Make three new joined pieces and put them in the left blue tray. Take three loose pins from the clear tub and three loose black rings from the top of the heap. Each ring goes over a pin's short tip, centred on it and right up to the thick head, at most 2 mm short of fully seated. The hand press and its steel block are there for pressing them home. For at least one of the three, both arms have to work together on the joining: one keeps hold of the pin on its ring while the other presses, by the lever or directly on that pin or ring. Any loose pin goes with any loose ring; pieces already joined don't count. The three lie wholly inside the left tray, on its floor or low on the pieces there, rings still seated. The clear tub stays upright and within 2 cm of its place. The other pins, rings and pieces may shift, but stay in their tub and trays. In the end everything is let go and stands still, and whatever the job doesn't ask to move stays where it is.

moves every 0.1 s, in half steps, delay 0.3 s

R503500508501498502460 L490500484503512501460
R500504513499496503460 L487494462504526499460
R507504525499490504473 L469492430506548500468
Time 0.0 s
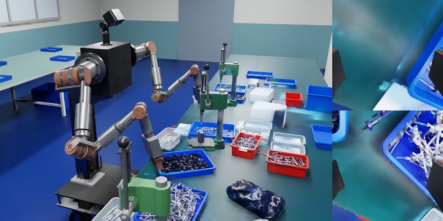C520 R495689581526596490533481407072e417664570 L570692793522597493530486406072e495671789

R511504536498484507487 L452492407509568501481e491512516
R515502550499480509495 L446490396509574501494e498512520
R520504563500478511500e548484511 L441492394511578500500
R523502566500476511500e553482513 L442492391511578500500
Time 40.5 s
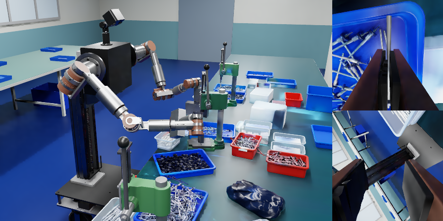C520 R506672658452550572495581441030e465642595 L556699730501600505405500532002e509660779

L505546507e518508534
L503530508
L499516503
L500508500
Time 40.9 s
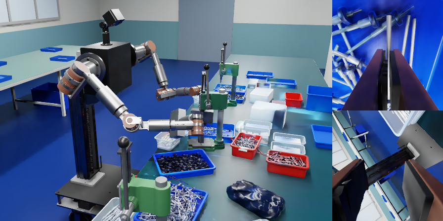C520 R506672658452549572495581441030e465642595 L562712732500600504402499521002e514661785

Le510500509
Le508500510
hold
hold
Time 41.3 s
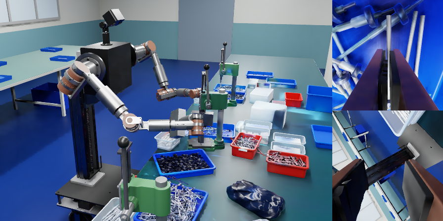C520 R506672658452549572495581441030e465642595 L562715732500600504402499521002e514661787

hold
L497498499500500500514
L497498499500500500513
L497490499
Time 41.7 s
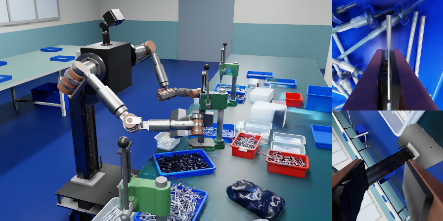C520 R506672658452549572495581441030e465642595 L562715732500600504402499521002e515661787

L497480497e517494511
L497452497e527486510
L499428503
L498418501
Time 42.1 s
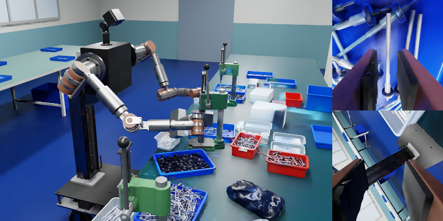C520 R506672658452549572495581441030e465642595 L562714732500600504402499521015e516661787

L497414499
L499434498e527476499
L501458497e528480507
L503480501
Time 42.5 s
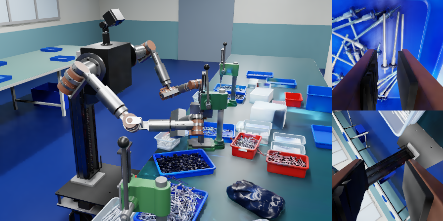C520 R506672658452549572495581441030e465642595 L561699733500600505402499522015e520657787

L500496500
hold
hold
hold
